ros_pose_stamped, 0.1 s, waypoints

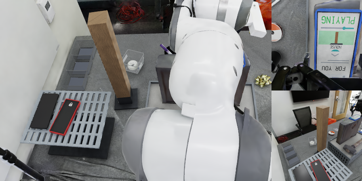R 606 -97 360, -1 0 -100, -100 -2 1, 88. Camera -10 4 1066, 55 21 -81, 13 -98 -16
pose: {position: {x: 0.6056, y: -0.0971, z: 0.3605}, orientation: {x: 0.713, y: -0.701, z: -0.003, w: 0.003}}
gripper: {position: 0.0880}

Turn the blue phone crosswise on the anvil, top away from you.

pose: {position: {x: 0.6059, y: -0.0973, z: 0.3545}, orientation: {x: 0.713, y: -0.701, z: -0.004, w: 0.002}}
